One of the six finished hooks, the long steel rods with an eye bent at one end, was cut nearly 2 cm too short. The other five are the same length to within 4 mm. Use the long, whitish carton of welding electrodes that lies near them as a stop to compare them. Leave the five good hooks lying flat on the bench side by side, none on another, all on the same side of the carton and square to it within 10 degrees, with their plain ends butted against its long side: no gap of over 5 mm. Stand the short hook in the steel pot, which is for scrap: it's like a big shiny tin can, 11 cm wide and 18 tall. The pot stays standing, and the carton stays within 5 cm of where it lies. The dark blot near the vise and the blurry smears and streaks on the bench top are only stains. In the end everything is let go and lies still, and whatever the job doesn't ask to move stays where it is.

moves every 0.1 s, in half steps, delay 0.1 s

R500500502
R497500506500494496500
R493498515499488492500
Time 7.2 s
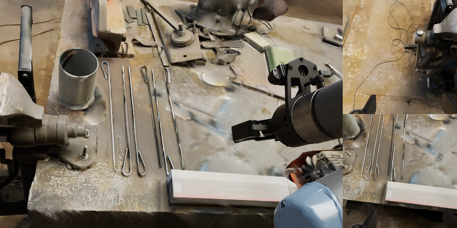C547 R570632360490589545598500521088 L388629322489588547598501521088

R488498523499478488500
R485496534498470484500
R480496544498462480500
R477496555498454476500
R472498563497446472500
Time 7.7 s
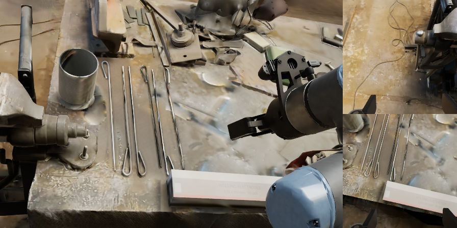C547 R568632364491590543594494533088 L388629322489588547598501521088

R469500572497440470500
R468504580497434466500
R467508586495428466500
R465514592494424464500
R464518596495422466500
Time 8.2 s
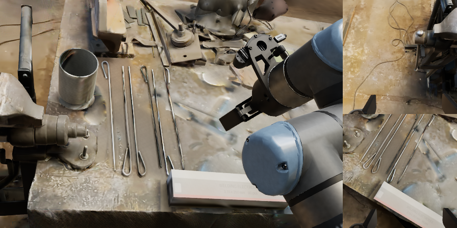C547 R563633374493592538577481561088 L388629322489588547598501521088

R464524600495420466500
R464528602493420467500
R466534602493420469500
R468538600493422471500
R472540595493424473500
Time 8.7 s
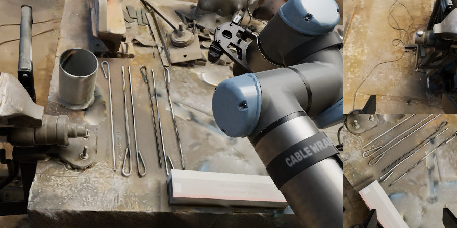C547 R558637389495595532542473587088 L388629322489588547598501521088

R473542591493428475500
R477542585494432477500
R478542579494438481500
R481538570494446483500
R484534560495454486500
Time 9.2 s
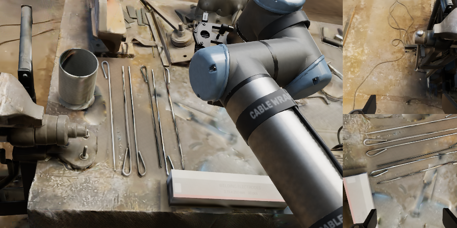C547 R554643402497596527504473596088 L388629322489588547598501521088

R489528547495464488500
R492520535497474492500
R496512523498484496500
R497508512498490498500
R499504508
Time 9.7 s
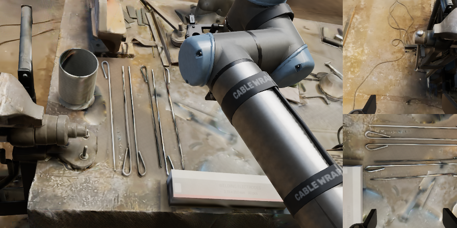C547 R552647409497597524485476596088 L388629322489588547598501521088

R500500504
hold
hold
hold
hold
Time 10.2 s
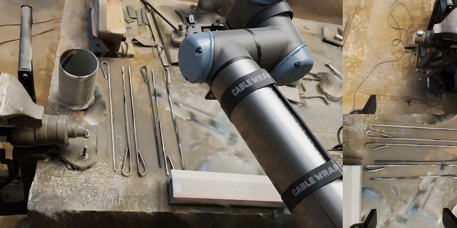C547 R552647410497597523484477596088 L388629322489588547598501521088

hold
R498502502
R497506506500494498500
R496514517500486496500
R493522529497476494500
R492532541497466490500
R489542551495456488500
R488554562495448486500
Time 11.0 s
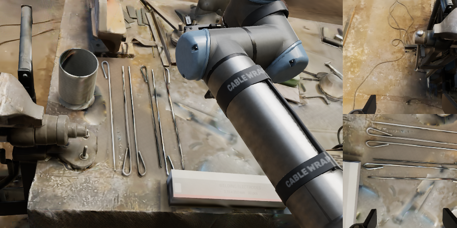C547 R552650413497597522475478594088 L388629322489588547598501521088

R487564570492440485500
R486576578492432485500
R487586584490426485500
R487594590488420485500
R489604592488418485500
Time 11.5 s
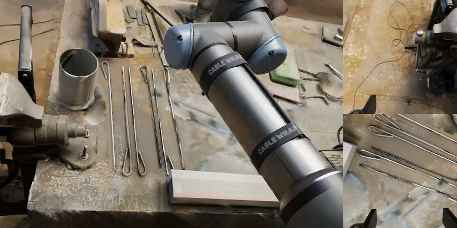C547 R550659423498598518445485582088 L388629322489588547598501521088

R491612591488414485500
R493618591489412487500
R495624589489412489500
R497626585487412489500
R498628581487414491500
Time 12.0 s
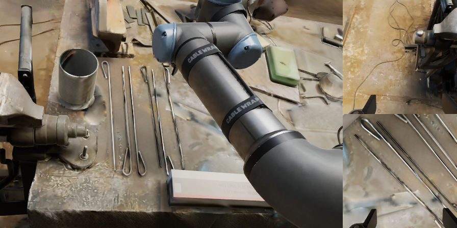C547 R548676437499599511414494550088 L388629322489588547598501521088

R502628574487418493500
R503624568489422495500
R504620562489428495500
R506610554490434497500
R505600546492442497500
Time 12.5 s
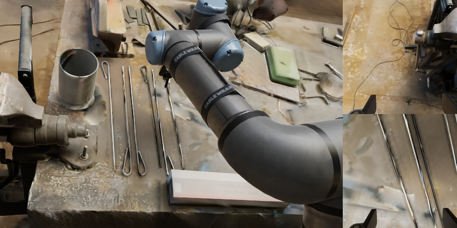C547 R549695448500600504401499511088 L388629322489588547598501521088

R506586538492450499500
R505570530494460499500
R504552522496472500500
R501534514498482500500
R501520508498490500500
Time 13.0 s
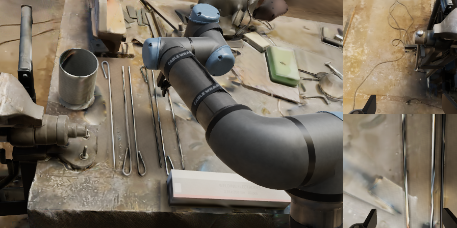C547 R549707453500600500401500486088 L388629322489588547598501521088

R500510504
R500506502
hold
hold
hold
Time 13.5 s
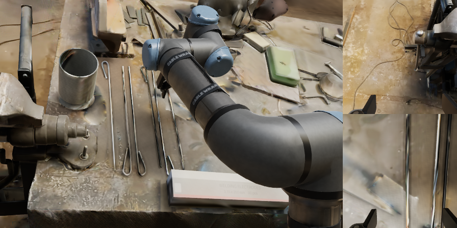C547 R550709454500600499401500483088 L388629322489588547598501521088

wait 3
R498510502500500500460
R499522506500500500460
R499534508502500500460
R499540510
R499546510500500500460
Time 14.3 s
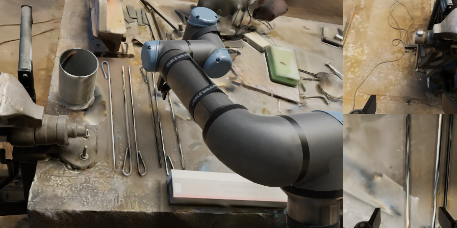C547 R549711454500600500401500483071 L388629322489588547598501521088

R499548510500500500463
R499540508500500500477
R501536506500500500479
R500534504500500500483
R500530502500500500494
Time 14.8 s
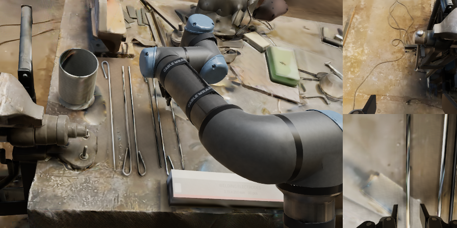C547 R549717456500600500401500483030 L388629322489588547598501521088

R500526500
R500520500
R500514500
R500510500
R500508500
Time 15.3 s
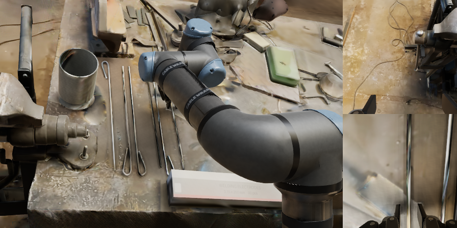C547 R549720456500600500401500483026 L388629322489588547598501521088

R502506498
R502504498
hold
hold
R500500500500500500474
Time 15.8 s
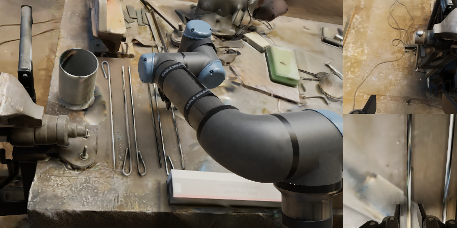C547 R549721456500600500401500483026 L388629322489588547598501521088

R500500500500500500474
R500498500500500500474
hold
R500498500500500500483
R500498500500500500495
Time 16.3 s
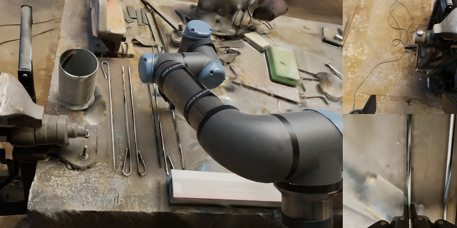C547 R549721456500600500401500483006 L388629322489588547598501521088

R500498500500500500495
R500498500500500500495
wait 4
R500494502
R498488502
R504486502500502500495
R510486501500504500495
R514488501
R516488500500506500495
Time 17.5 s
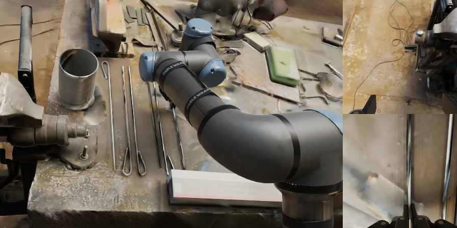C547 R550720456500600500401500483006 L388629322489588547598501521088

R516490502500506500495
R514492503500508500495
R514492503500506500495
R512494501500506500495
R512494501
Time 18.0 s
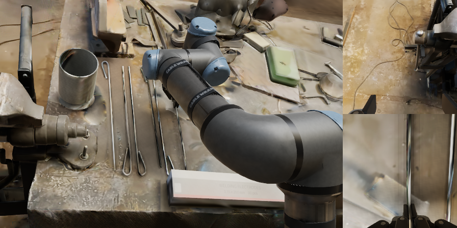C547 R552718456500600500401500486006 L388629322489588547598501521088

R510496501
R510496501500504500495
R508496501
R508496501500504500495
R508496501
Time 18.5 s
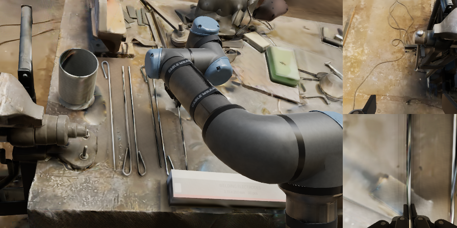C547 R554718456500600499401500488006 L388629322489588547598501521088

R506496499
R504492500
R502486500
R502488500
R502490500
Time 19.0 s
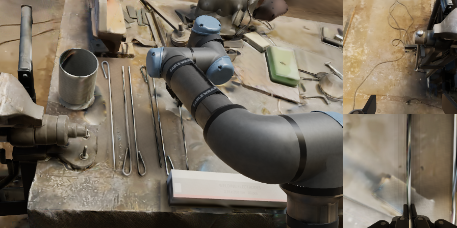C547 R554717456500600499401500489006 L388629322489588547598501521088

R500494500
hold
hold
hold
hold
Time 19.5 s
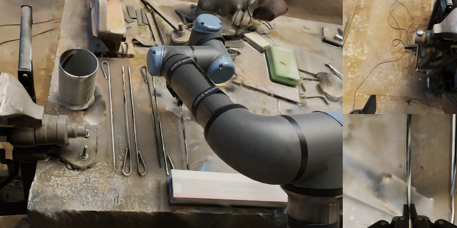C547 R554715456500600500401500489006 L388629322489588547598501521088

hold
R501508490502502500495
R502514480
R503520470
R503518474
R504520476
R502522478
R502522480
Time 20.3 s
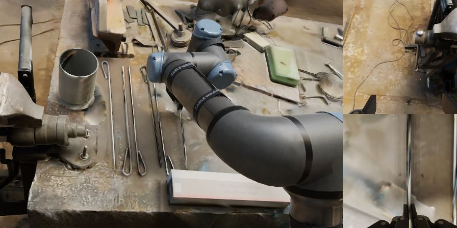C547 R555718453500600500400500490006 L388629322489588547598501521088

R502520480
R502516482
R500512484
R501508488
R501506490
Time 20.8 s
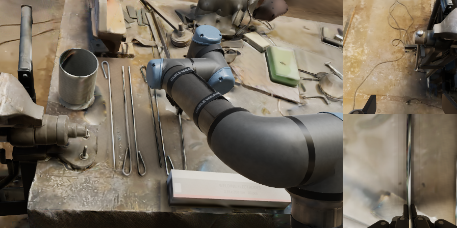C547 R555720450500600500400500490006 L388629322489588547598501521088

R501504494
R502504496
R500504496502500500514
R500502498502500500513
R500502498502500500513
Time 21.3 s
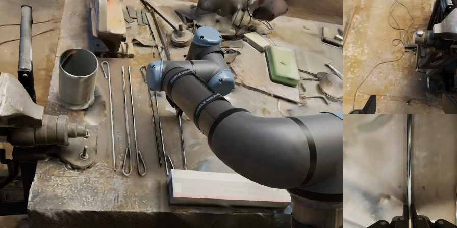C547 R555720449500600501400500490006 L388629322489588547598501521088

R500502498500500500513
R500502500500500500510
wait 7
R500490500
R500476498
R500476498
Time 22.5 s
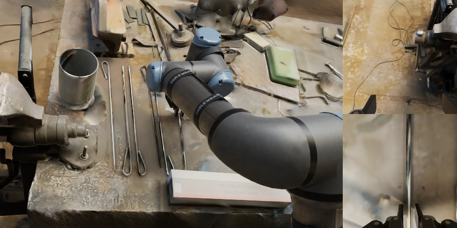C547 R555720449500600501400500490019 L388629322489588547598501521088

R494468497
R487462495
R483458494
R479458492
R483466494
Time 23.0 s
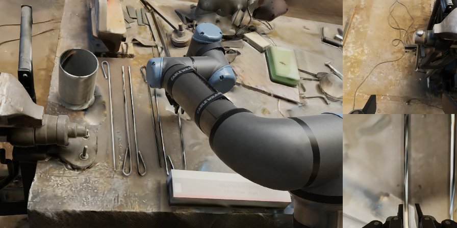C547 R554716449500600501400500490019 L388629322489588547598501521088

R488476497
R492484499
R496490498
R498492500
R498494500
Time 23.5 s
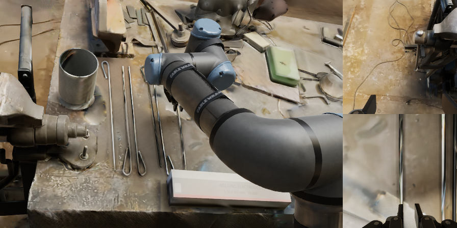C547 R552713448500600501400500490019 L388629322489588547598501521088

R500494500
hold
hold
hold
hold
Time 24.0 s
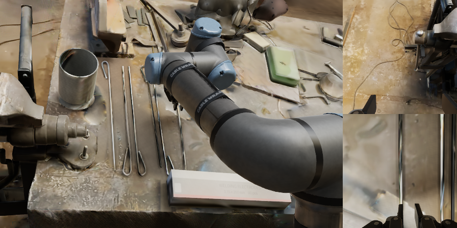C547 R552713448500600501400500490019 L388629322489588547598501521088

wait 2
R448502485498498500500
R336504451498494500500
R229504407498490500500
R254504413498492500500
R312504429498494500500
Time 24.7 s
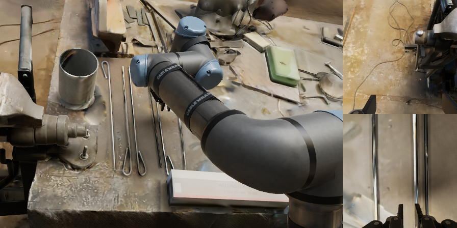C547 R537713444500600501401500488019 L388629322489588547598501521088

R342504432
R397502452
R430502465
R460502478
R479502488
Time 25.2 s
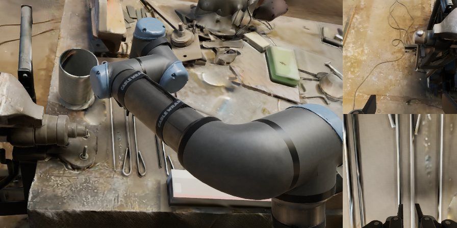C547 R514713435500600500401500486019 L388629322489588547598501521088

R489502495
R496500496
hold
hold
hold
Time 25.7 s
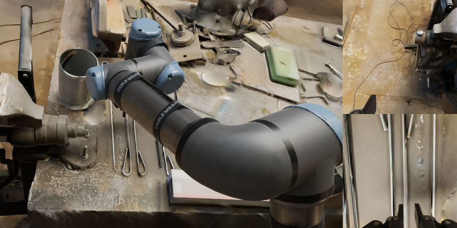C547 R512713434500600500401500486019 L388629322489588547598501521088

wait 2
R500512502
R500524502
R500536502
R500536500
R500536500
R500534500
R500530500
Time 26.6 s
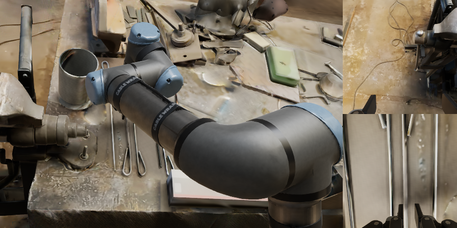C547 R512717434500600500401500486019 L388629322489588547598501521088

R502528500
R502522500
R502518500
R502514500
R500512500
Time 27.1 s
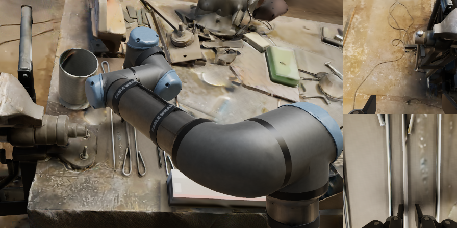C547 R512720434500600500401500487019 L388629322489588547598501521088

R500508500
R500508500
R500506500
R500506500
R500504500500498498482
R500504500500498498482
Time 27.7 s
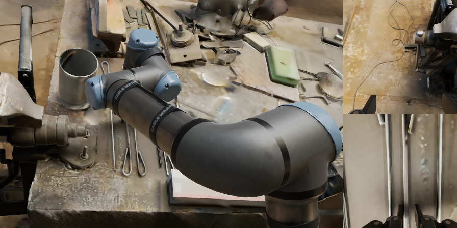C547 R512721434500600500401500487019 L388629322489588547598501521088

R500502500500498498482
hold
R500498500500500500490
R500498500500500500495
R500498500500500500495
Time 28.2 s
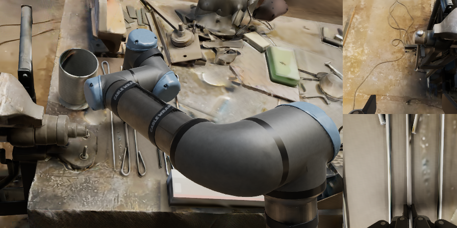C547 R512721434501600500401501486006 L388629322489588547598501521088

R500498500500500500495
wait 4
R500486502
R500474504
R499464506
R499464508
R503466510500514502495
R509470511500526502495
R511472513500540502495
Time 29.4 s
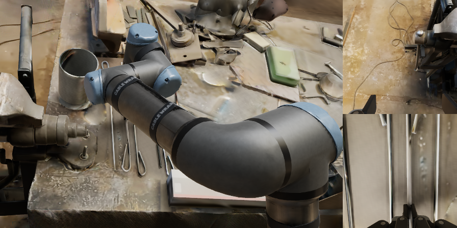C547 R512717434501600500401500487006 L388629322489588547598501521088

R513474513500548500495
R515474512500552500495
R515474512500554500495
R513480511500542500495
R509486507500528500495
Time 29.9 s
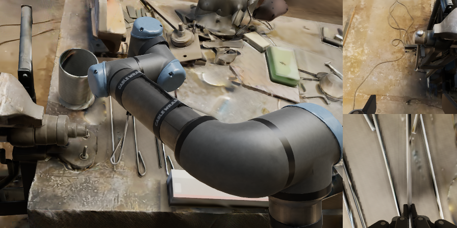C547 R514713436500600500401500510006 L388629322489588547598501521088

R507492505500516500495
R504496504500508500495
R502498502
hold
hold
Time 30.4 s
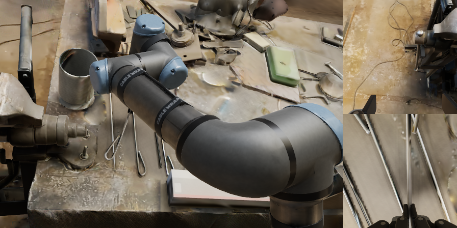C547 R515712437500600500402500520006 L388629322489588547598501521088

hold
R502500500
R504500502500506500495
R511500505500512500495
R517500510500520500495
R526500513500530500495
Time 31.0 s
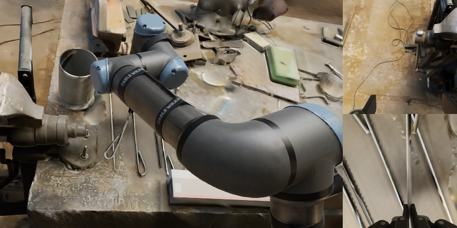C547 R515712437500600500403500522006 L388629322489588547598501521088

R532500519500538500495
R540502522500548500495
R549504525500556500495
R555504528500564500495
R563504530500570500495
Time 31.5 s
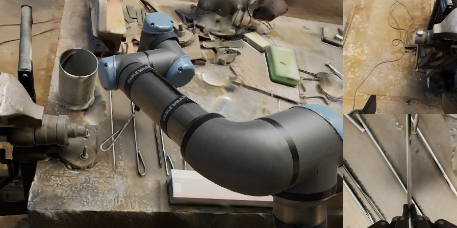C547 R520711440500600500409500542006 L388629322489588547598501521088

R570506531500578500495
R574506533500584500495
R580506534500590500495
R584506536500594500495
R590506537498598500495
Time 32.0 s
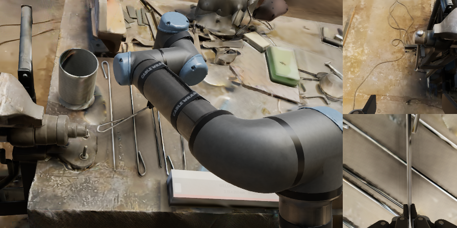C547 R531712445500600500434500575006 L388629322489588547598501521088

R594506537498602500495
R598506536498604500495
R600504534500606500495
R602504532500608500495
R604506531500608500495
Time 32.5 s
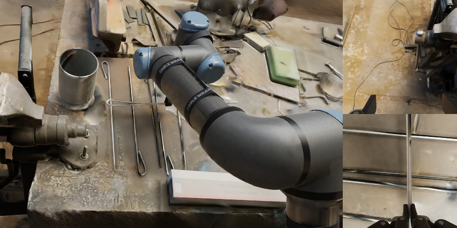C547 R545712451500600500481500598006 L388629322489588547598501521088

R606506529500608500495
R607506527498608500495
R607506525498608500495
R605506523498606500495
R603506522500604500495
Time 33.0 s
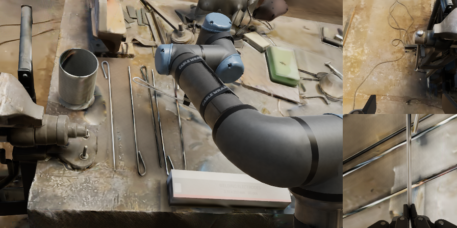C547 R561712455500600500537500593006 L388629322489588547598501521088

R600506518500600500495
R598506516500596500495
R594506514500592500495
R590506513500588500495
R583506509498582500495
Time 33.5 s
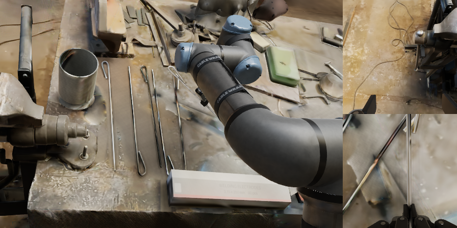C547 R576712458500600500578500562006 L388629322489588547598501521088

R577506508498576500495
R571506507498570500495
R563506506500562500495
R555506504500554500495
R547506503500544500495
